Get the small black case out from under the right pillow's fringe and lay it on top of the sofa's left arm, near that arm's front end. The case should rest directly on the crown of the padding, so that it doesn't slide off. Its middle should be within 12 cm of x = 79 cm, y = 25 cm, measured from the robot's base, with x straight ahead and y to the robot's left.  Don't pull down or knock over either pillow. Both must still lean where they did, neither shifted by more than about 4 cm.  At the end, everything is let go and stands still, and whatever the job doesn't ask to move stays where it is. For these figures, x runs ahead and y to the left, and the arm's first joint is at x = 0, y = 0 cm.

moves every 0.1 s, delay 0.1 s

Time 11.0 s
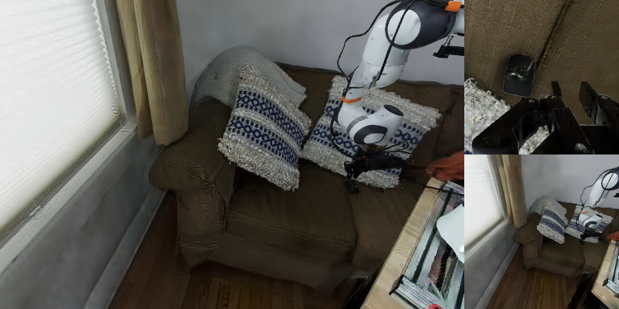C537 R643672446500599511401501483024e612511401

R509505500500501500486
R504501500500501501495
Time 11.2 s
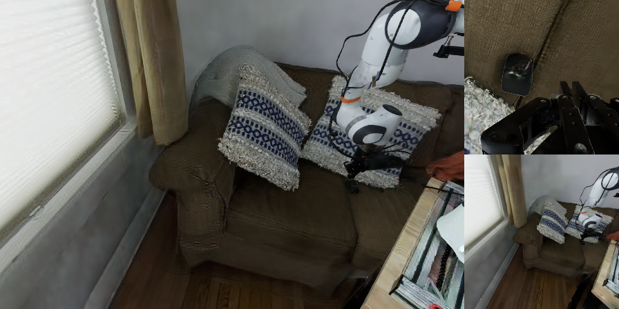C537 R642672446500599511401502483003e611511400

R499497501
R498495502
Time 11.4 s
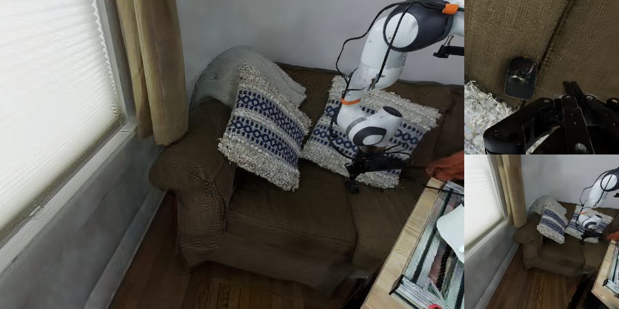C537 R643673446501599511401503484000e611512401

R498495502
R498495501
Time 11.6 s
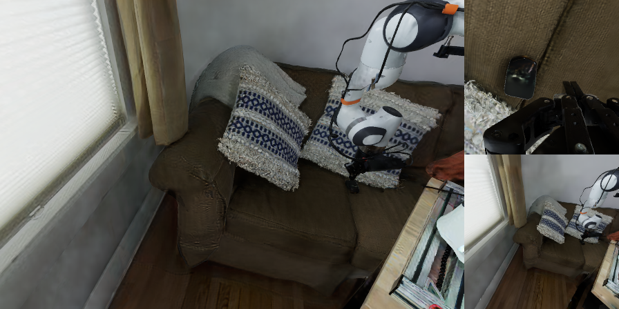C537 R643673446501599511401503484000e611512401

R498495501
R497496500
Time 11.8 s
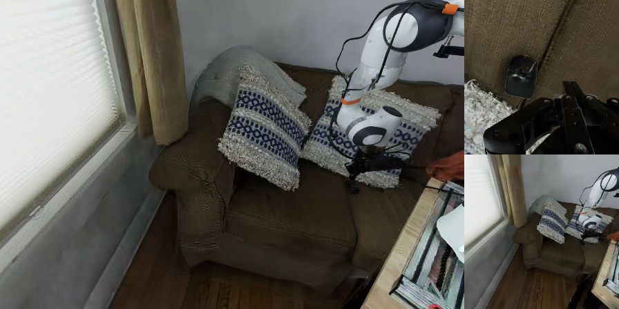C537 R644673446501599511401503484000e611512401

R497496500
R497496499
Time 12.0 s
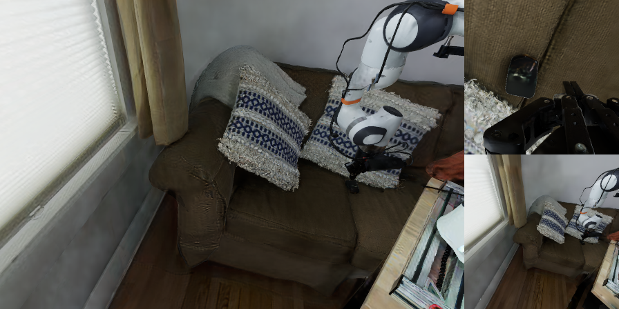C537 R644673446501599511401503484000e611512401

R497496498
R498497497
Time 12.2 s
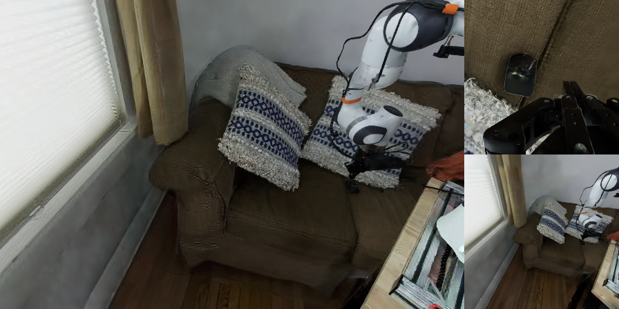C537 R643673447500599511401502484000e611512401

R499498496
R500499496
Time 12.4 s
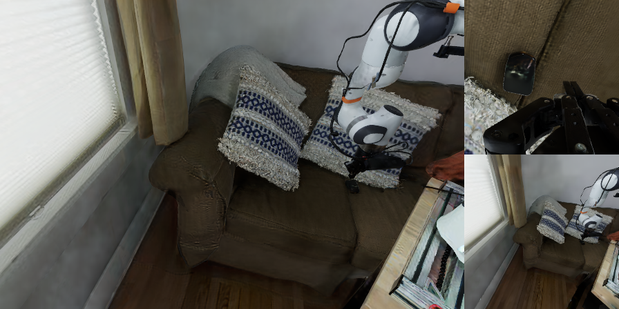C537 R643672447499599511401501484000e612511401

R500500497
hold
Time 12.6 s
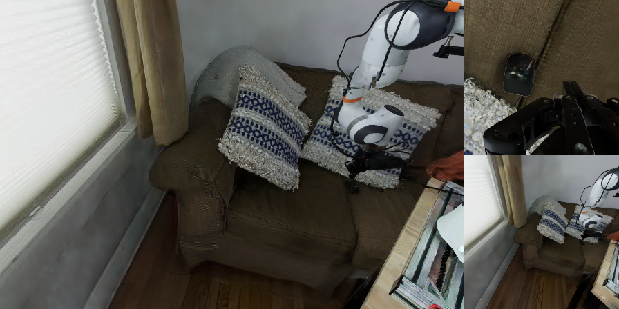C537 R643672447499599511401501484000e612511401

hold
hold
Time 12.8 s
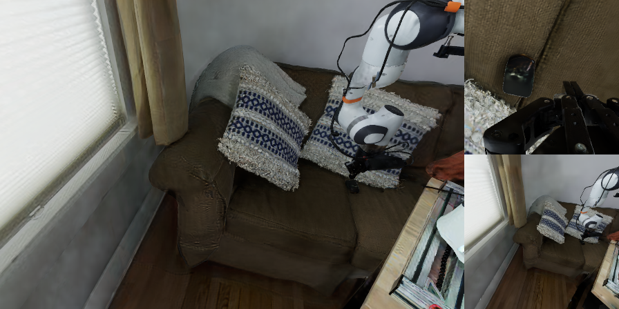C537 R643672446499599511401501484000e611511401

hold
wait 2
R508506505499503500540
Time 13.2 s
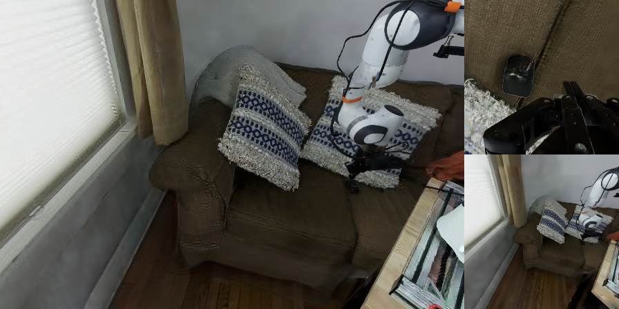C537 R643672446499599511401501484000e611511400

R515512510498506500540
R525521516497510500540
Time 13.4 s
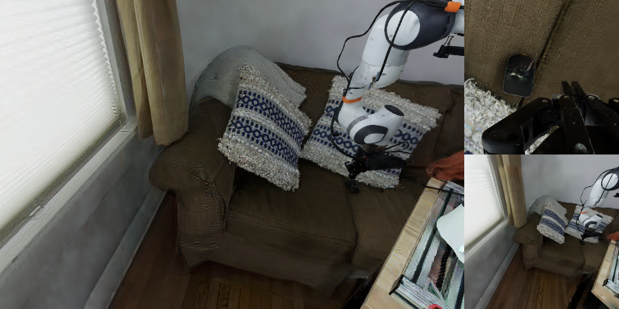C537 R643672446499599511401501484003e611511400

R533530521496513500540
R527529518496510500540
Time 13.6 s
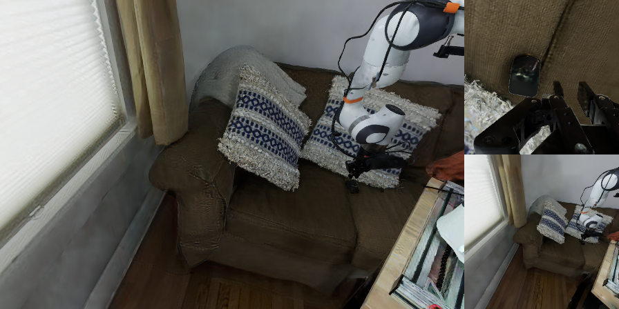C537 R646673448500599510401501488024e613512402

R528535519496511500540
R526537519496512499540
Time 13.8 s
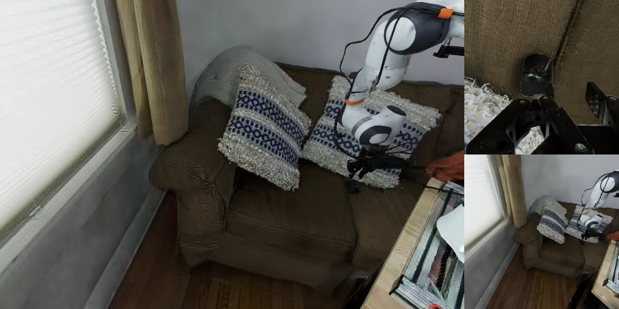C537 R650675450499600509400500493041e616515405

R520533516497511499538
R516535513497508499530
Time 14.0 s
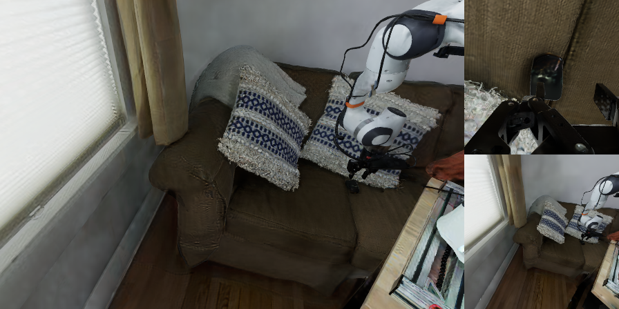C537 R653678452499600507400500497054e617517406

R512536510498505499521
R510536509498504499513
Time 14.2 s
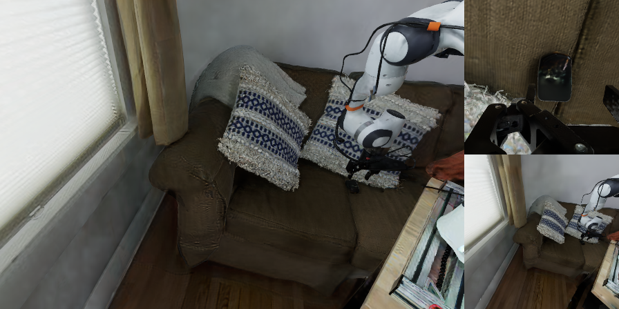C537 R656682454500600506400500502075e618522408

R508532508498503499500
R506530506498503500500
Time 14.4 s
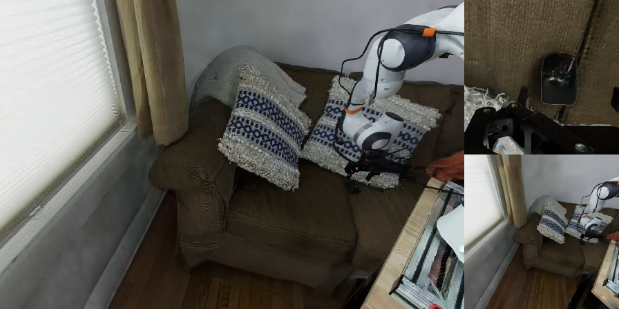C537 R657685454500600506400500503084e618525409

R504527505
R504525504
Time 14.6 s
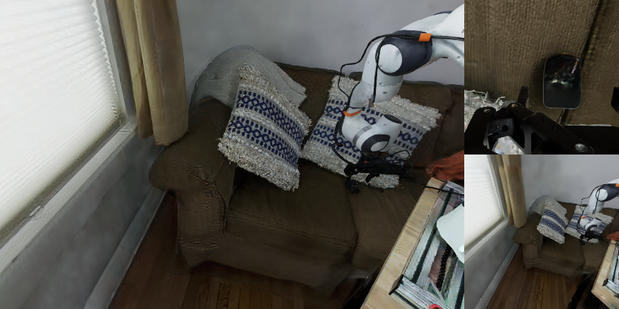C537 R657688455501600506400500504084e619528409

R503524504
R502523503
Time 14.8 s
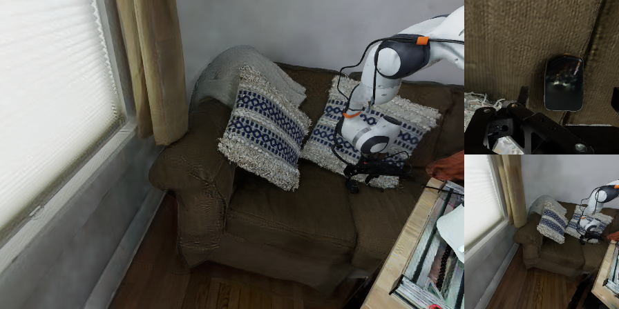C537 R658689455501600506400500504084e619529410

R502523502
R501522502
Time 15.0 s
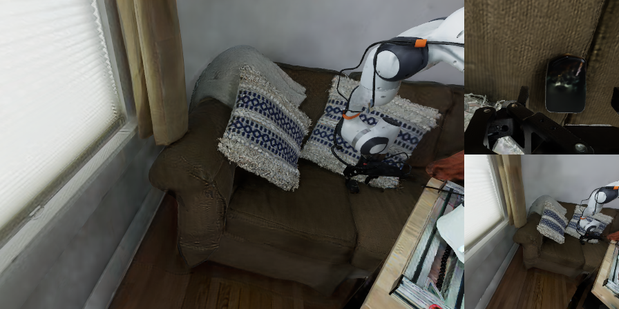C537 R658691456501600506400500504084e619531410

R501520501
R500517501
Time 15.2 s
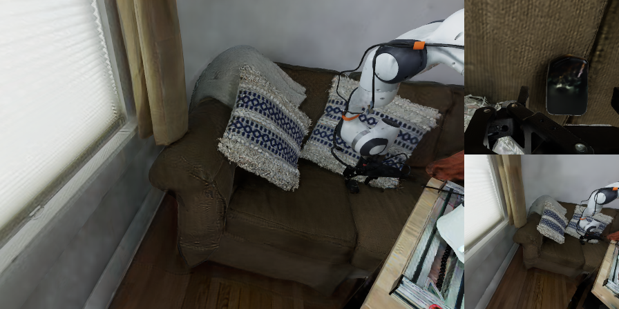C537 R658692456501600506400501503084e619532410

R500515501
R500513501
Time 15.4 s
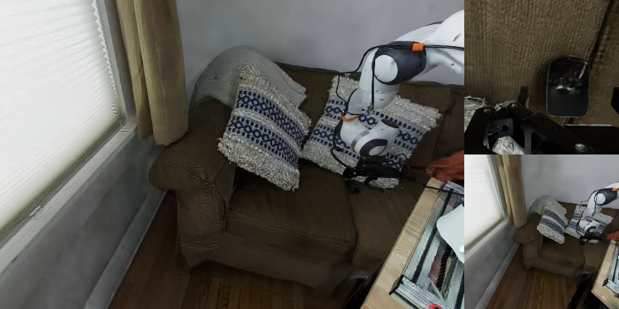C537 R658693456501600505400501503084e619533410

R500513501
R500512500
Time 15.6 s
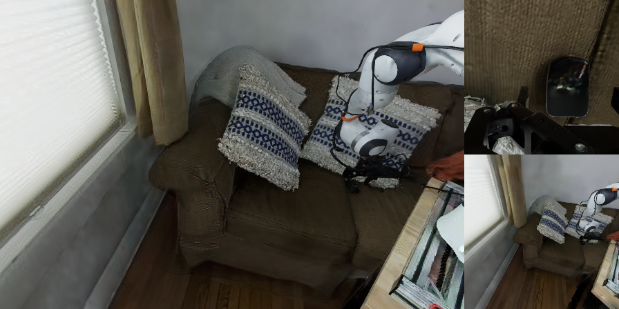C537 R658693456501600506400501504084e619533410

R501511500
R502508500
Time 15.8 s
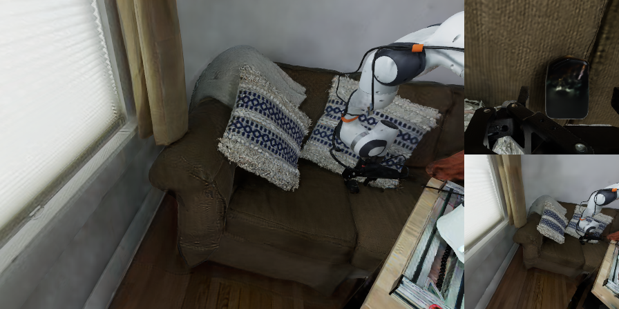C537 R658694456500600505400500505084e620534410

R502505500
R501501501
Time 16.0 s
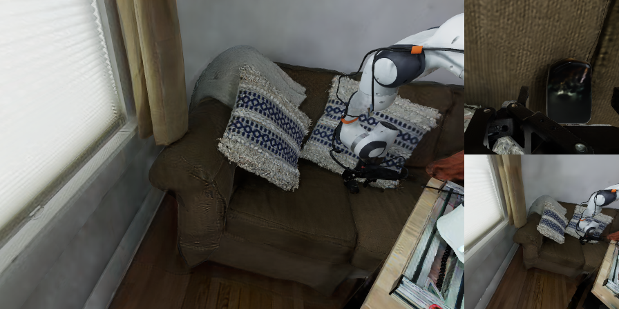C537 R658696456500600504400500506084e621535411

hold
R500498500
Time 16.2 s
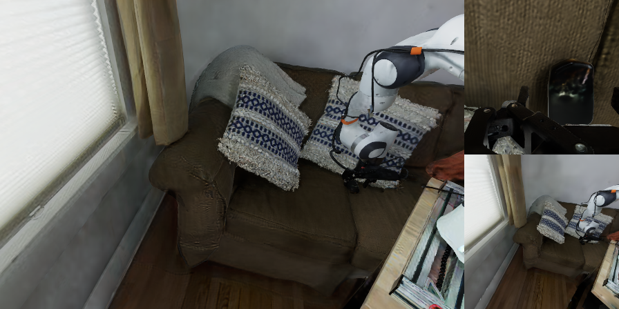C537 R658697456500600504400499506084e621536411

R500498500
R500498499
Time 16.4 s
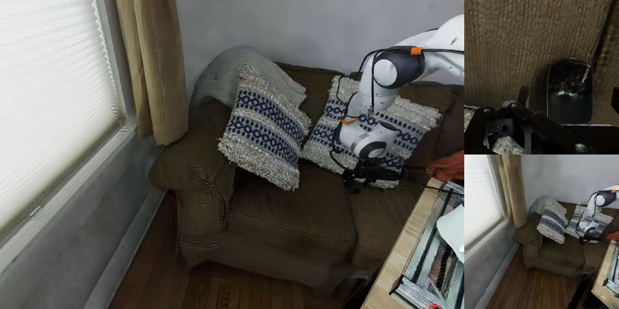C537 R658697456500600504400499506084e621536411

R500498499
R500498499
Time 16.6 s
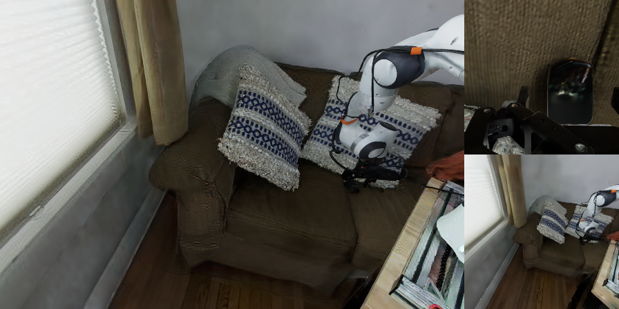C537 R658697456500600504400500506084e621536411

R500498499
R500498499
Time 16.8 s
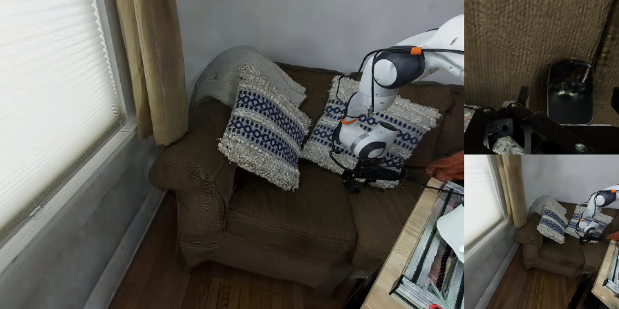C537 R658697456500600505400500506084e621536411

R500498499
R499498499500500499460
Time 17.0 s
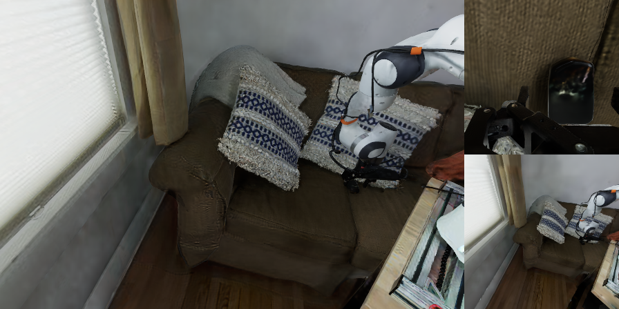C537 R658697456500600505400500506084e621536411

R499498499500500500460
R499498499500500500460
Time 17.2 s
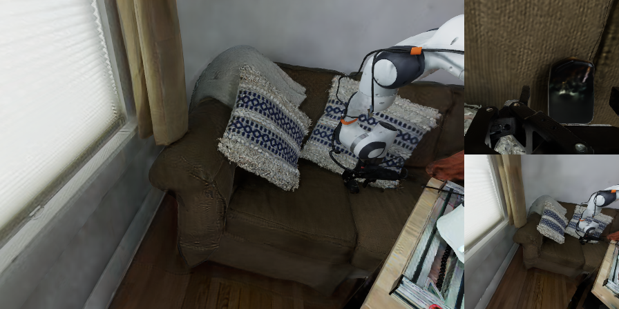C537 R658697456501600505400500506081e621536411

R500498498500500500460
R500498498500500500460
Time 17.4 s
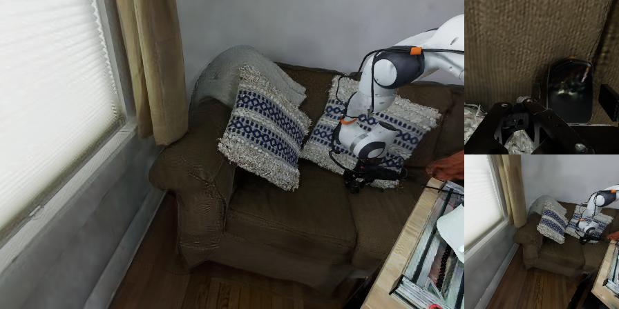C537 R658696456501600505400501505063e620536411

R501498498500500500460
R500499498500500500460
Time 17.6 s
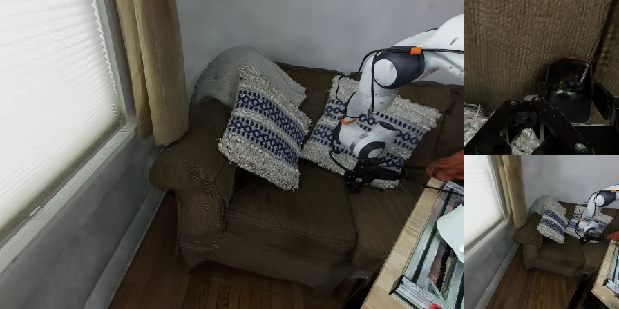C537 R658696456501600505400501505051e620536411

R500499499500500500460
R500499499500500500460
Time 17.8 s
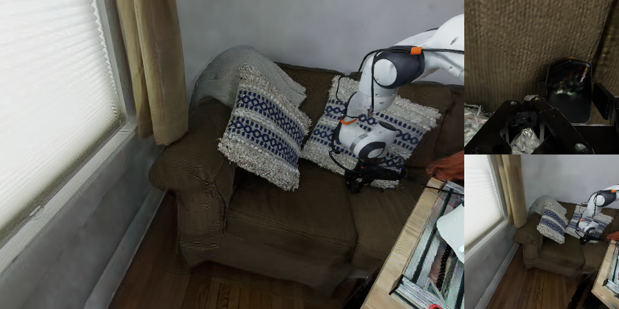C537 R658696456501600505400501505050e620536411

hold
hold
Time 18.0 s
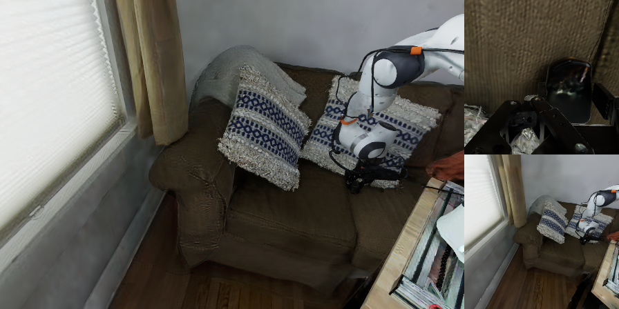C537 R658696456501600504400501505050e620536411

hold
R500499502
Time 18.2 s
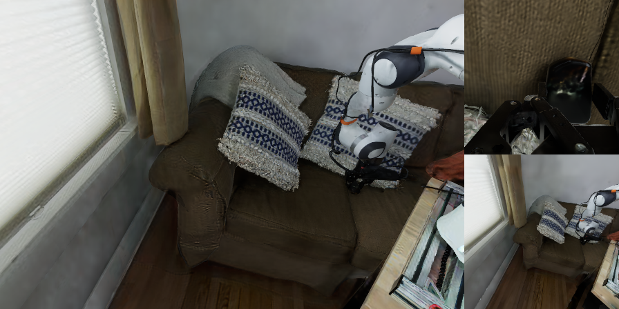C537 R658696455501600504400501505050e620536411

hold
hold
hold
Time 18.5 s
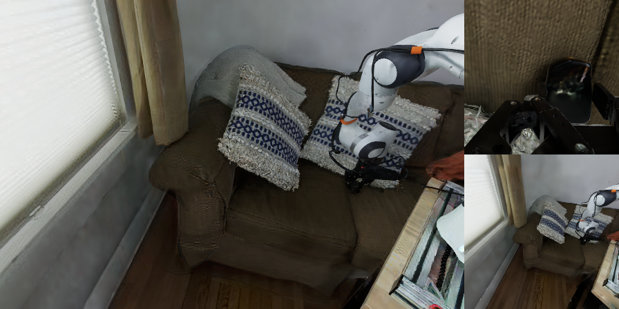C537 R658696456501600504400501505050e620536411

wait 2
R501500500500500500514
R500500500500500500510
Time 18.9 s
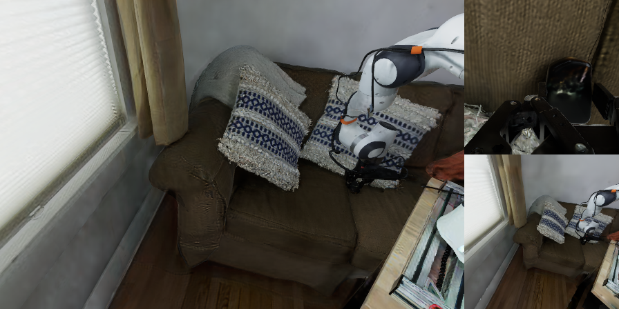C537 R658696456501600505400501505050e620536411

R500500500500500500510
hold
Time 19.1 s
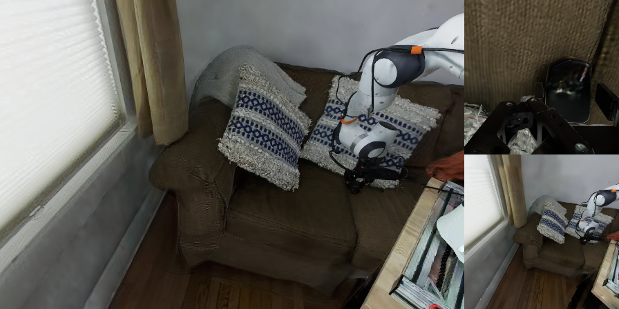C537 R658696456501600505400501505059e620536411

hold
hold
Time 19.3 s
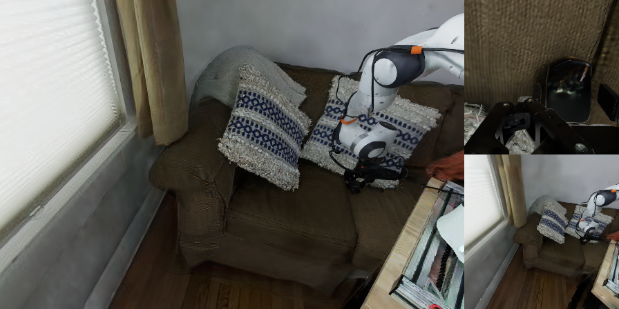C537 R658696456501600505400501505061e620536411

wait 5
R500503500
R500505500
R500505500
R500505500
R500505500
R500505500
R500505500
R500505500
R500504501
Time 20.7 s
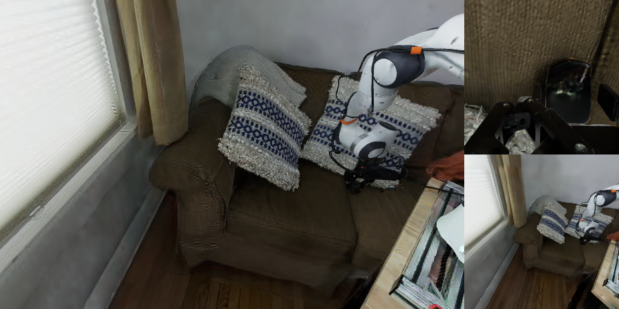C537 R658696455501600504400501505061e620536411

R499503502
R499502503
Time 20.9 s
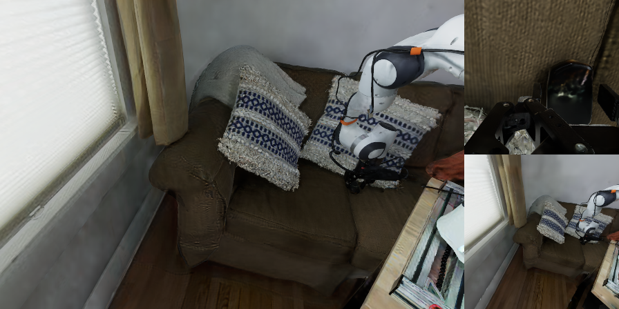C537 R659697455501600504400501505061e620536411

R499501503
R499501502
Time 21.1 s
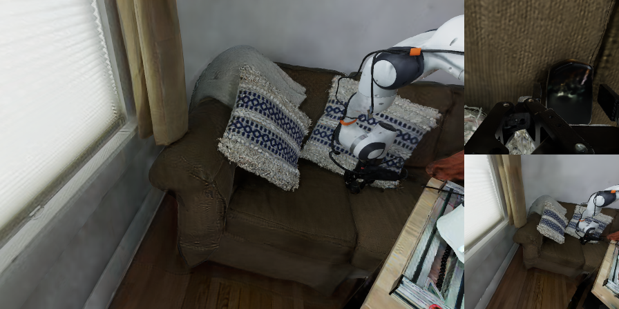C537 R658697455501600504400501505061e620537411

hold
hold
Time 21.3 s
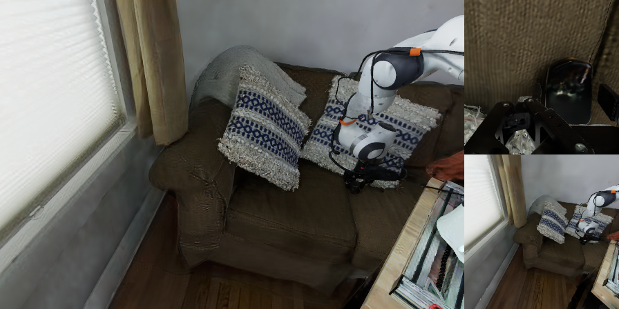C537 R658697456501600505400501505061e620537411

hold
hold
R500500499500500500460
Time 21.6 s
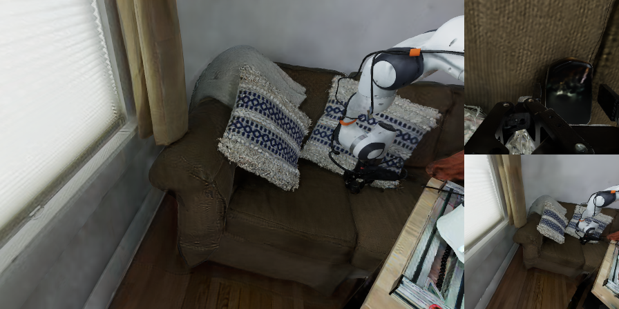C537 R658697456501600505400501505061e620537411

R500500499500500500460
R500500499500500500460
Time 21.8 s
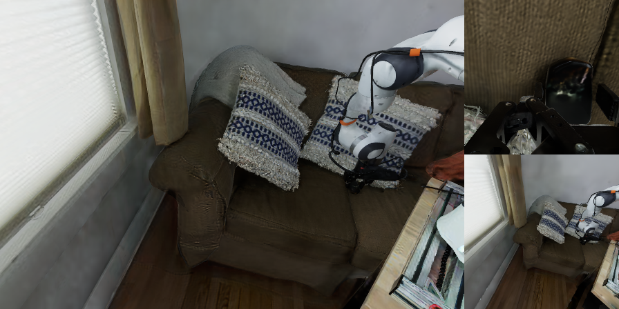C537 R658697456501600505400501505054e620537411

R501499498500500500460
R501499498500500500460
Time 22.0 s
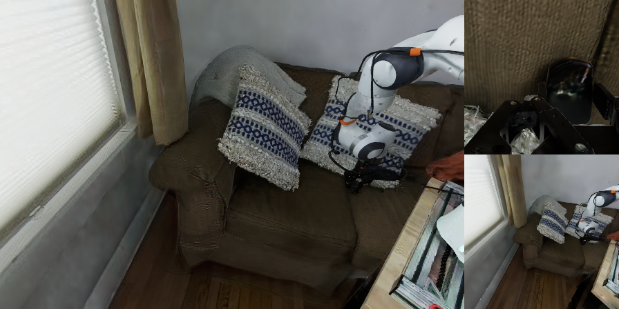C537 R658697456501600505400501505051e620537411

R501499498500500500460
R501499498
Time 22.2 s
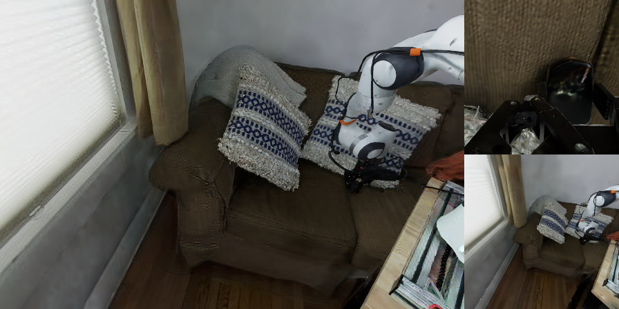C537 R658697456501600505400501506051e620537411

R501499498
R501499499
R501499499
R501499499
R501499499
R501499499
R501499499
R501499498
R501499499
R501499499
R501499498
R501499498
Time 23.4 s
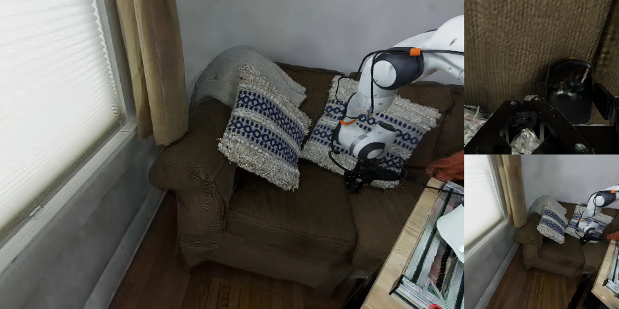C537 R658697456501600505400501506051e620537411

R501499498
R501499498
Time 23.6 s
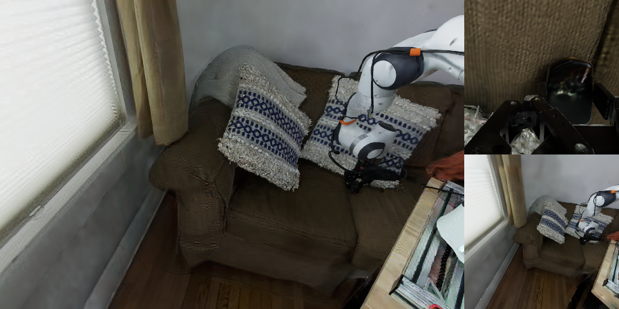C537 R658697456501600505400501505051e620537411

R501499498
R501499498
R500488499
R499478500
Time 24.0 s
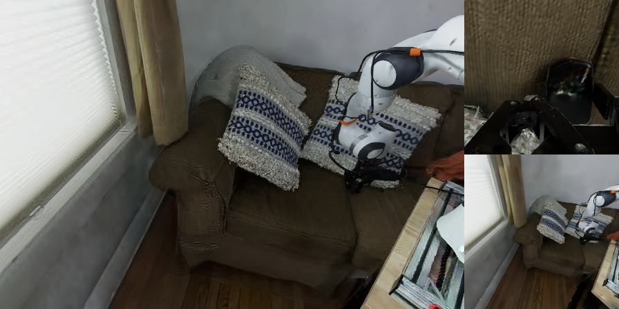C537 R658697456501600505400501505051e620536411

R492465502
R486454505
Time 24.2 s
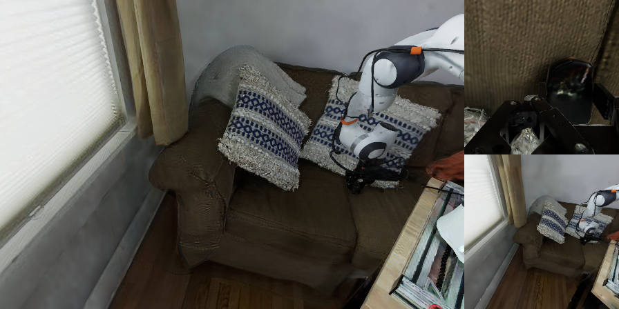C537 R659696455501600504400501506051e620535411

R472447504501497500490
R460444500501495500490
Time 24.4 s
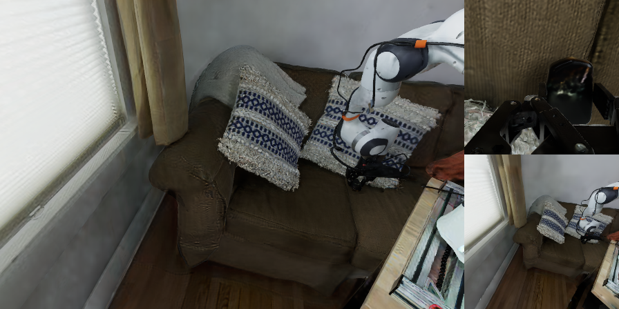C537 R657691455500600505400500506051e620530410

R446444494501494500490
R439445490501494499490
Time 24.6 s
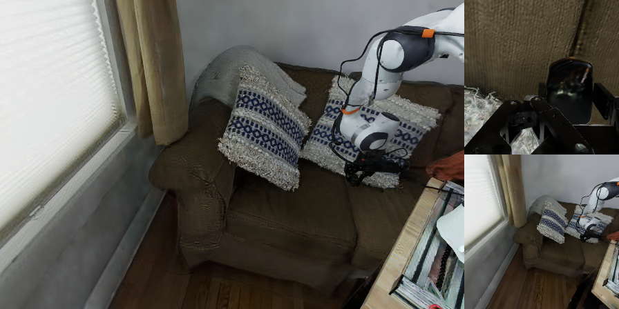C537 R652684456499600506400499503051e617523408

R435447488501495499490
R433448487502495499490
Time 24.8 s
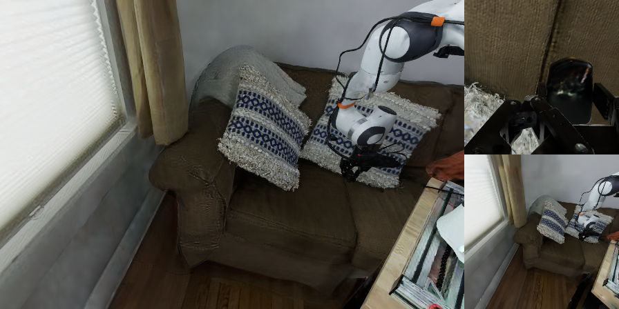C537 R644677455499600507400499499051e613517404

R433449488502496499490
R435449489502496499490
